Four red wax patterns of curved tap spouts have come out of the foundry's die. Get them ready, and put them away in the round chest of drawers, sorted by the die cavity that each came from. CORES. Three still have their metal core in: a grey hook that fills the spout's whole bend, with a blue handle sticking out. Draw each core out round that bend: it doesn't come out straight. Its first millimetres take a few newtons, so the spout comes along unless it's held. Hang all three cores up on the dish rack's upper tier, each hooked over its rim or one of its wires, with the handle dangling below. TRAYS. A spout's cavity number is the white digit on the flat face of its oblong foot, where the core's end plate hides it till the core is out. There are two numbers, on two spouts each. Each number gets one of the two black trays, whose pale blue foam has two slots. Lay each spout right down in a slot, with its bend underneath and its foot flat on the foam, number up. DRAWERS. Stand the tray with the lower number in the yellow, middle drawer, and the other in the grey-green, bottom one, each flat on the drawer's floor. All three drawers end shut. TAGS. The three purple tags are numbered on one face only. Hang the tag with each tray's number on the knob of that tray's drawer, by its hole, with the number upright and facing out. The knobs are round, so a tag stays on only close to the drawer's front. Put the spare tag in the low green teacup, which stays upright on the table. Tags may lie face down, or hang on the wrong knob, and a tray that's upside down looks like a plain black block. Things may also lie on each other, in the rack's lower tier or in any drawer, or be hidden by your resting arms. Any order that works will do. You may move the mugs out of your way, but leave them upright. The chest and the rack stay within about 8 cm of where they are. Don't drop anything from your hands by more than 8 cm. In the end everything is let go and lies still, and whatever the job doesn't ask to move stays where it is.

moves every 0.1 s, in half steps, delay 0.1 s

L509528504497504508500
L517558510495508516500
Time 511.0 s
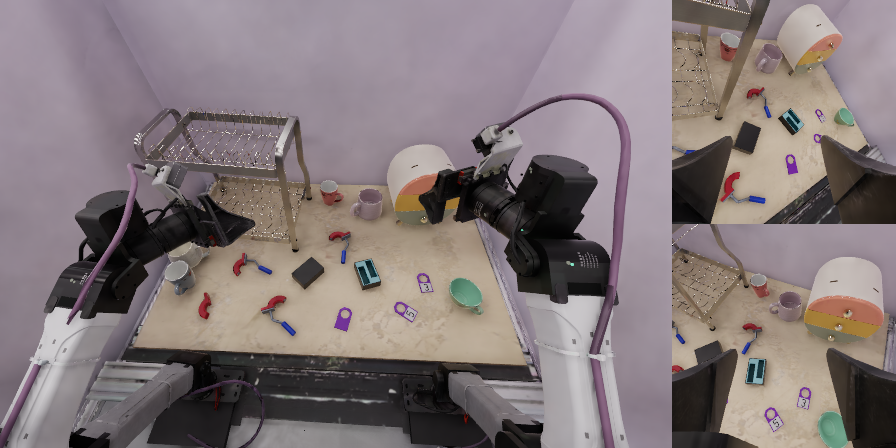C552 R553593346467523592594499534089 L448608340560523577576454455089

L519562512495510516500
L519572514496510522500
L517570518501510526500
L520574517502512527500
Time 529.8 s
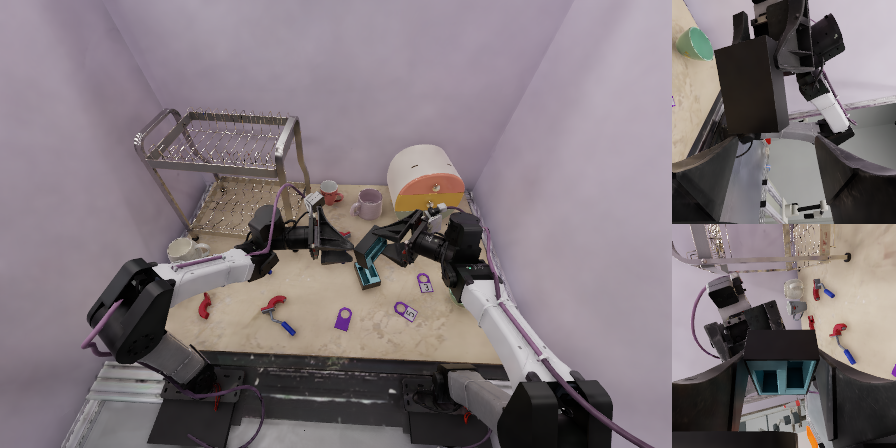C552 R524639347426528561525596487061 L508632335600500502501403475077

R460610497447514458490 L430578503521478556500
R461604496448514456490 L428574503522478554500
R463600492449514454490 L422570504521478556500
R462598487450514453490 L421562506522478554500
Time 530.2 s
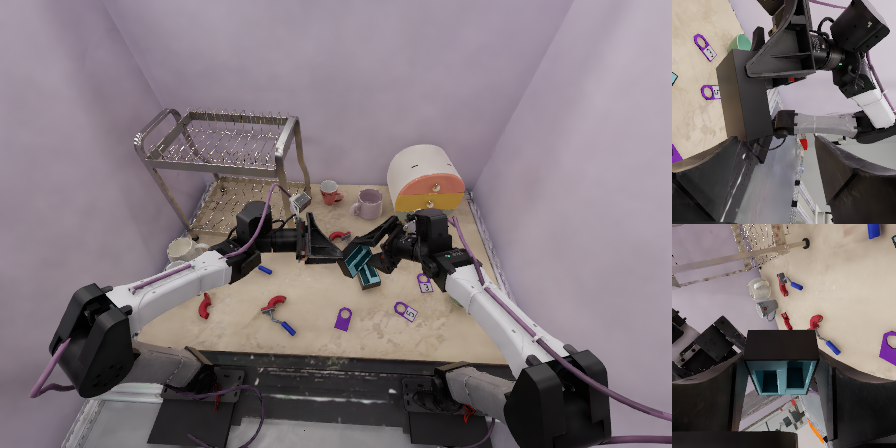C552 R515649346434553554541585467061 L499636335597518513522410462077

R464598485452516454490 L417552508522480554500
R464596481452516454490 L415542506525482554500
R467598478452518454490 L411538505525482554500
R468596476453518452490 L408538503525482554500
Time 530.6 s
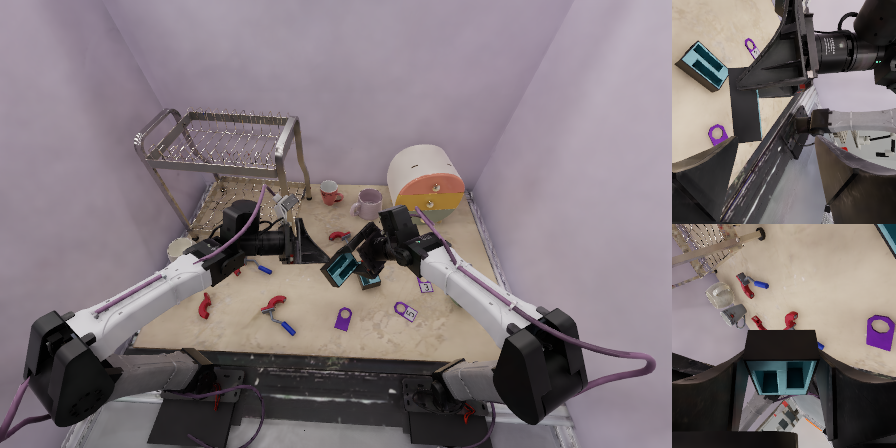C552 R505659344447574542556567452061 L489639335590535526543424452077

R469596472453518452490 L404538501524484555500
R471594466453518450490 L402536501524484555500
R472594461454518448490 L402532501522484557500
R472594457454516448490 L400532500522484557500
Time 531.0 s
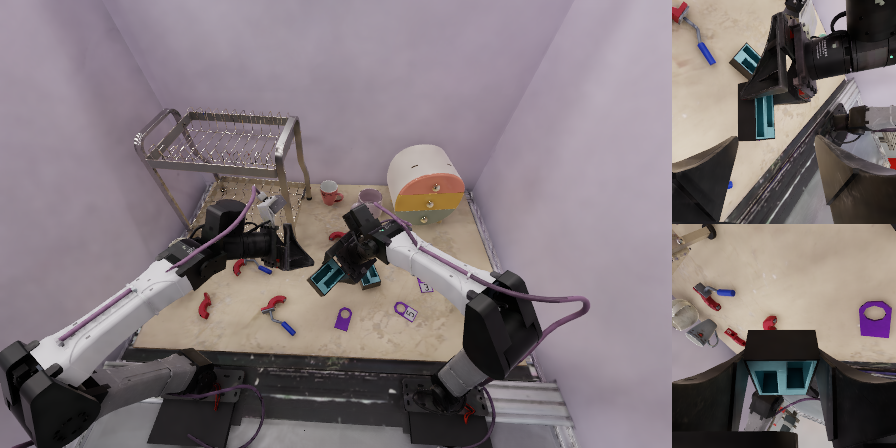C552 R496669341464589527566545440061 L478639335580547538560443444077

R478592456458516449490 L397528500522486557500
R485588454460516450490 L394526501522486557500
R495578456465516454490 L393524499521486556500
R501568458470514457490 L394520498521486556500
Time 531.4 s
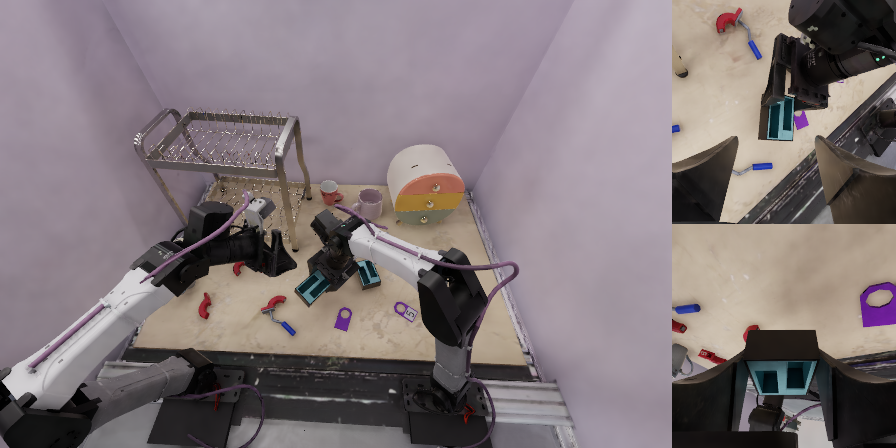C552 R487679337481598511570522432061 L466640336566556550574466441077

R512560464476514465490 L397518497519486554500
R518552469481512468490 L401514498517486550500
R524546471485510474490 L417514498513486542500
R522546477490508477490 L438516499506490532500
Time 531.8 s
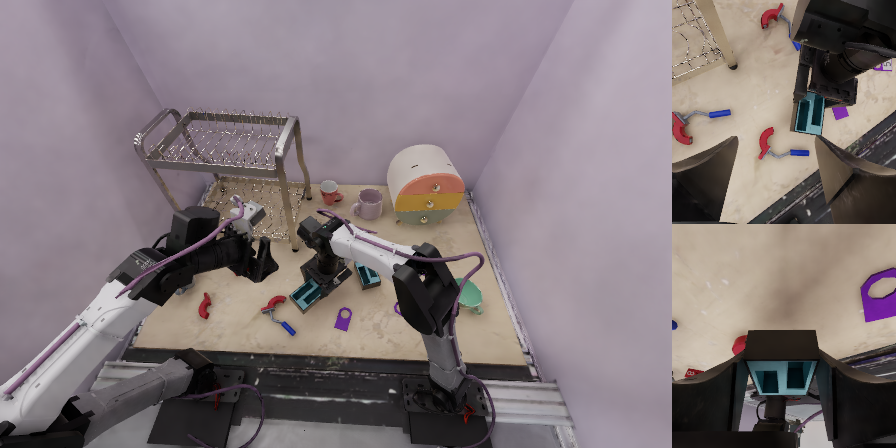C552 R485685335492600503569508428061 L454639335550561562581492442077

R522550481492506481490 L460518500499492522500
R522546481493504482490 L474520498494494515500
R524552481493504482490 L481518498494494511500
R524556481493504482490 L483516500494494508500
